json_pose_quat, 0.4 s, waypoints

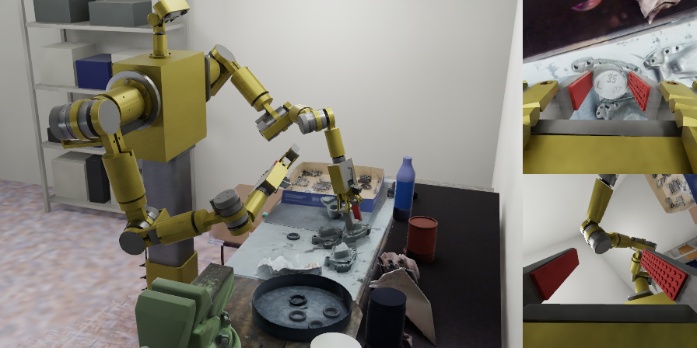R 434 -46 317, 5 97 25, -66 22 -71, 82. L 616 98 67, 30 -9 -95, -25 -97 1, 51. Camera 947 -1674 879, -32 88 -34, 94 34 0
{"right": {"position": [0.434, -0.046, 0.317], "rotation": [0.746, -0.563, 0.235, 0.267], "gripper": 0.082}, "left": {"position": [0.616, 0.098, 0.067], "rotation": [0.025, 0.980, -0.122, 0.156], "gripper": 0.051}}

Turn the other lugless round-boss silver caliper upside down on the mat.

{"right": {"gripper": 0.083}, "left": {"position": [0.617, 0.096, 0.101], "rotation": [0.034, 0.981, -0.111, 0.155], "gripper": 0.011}}
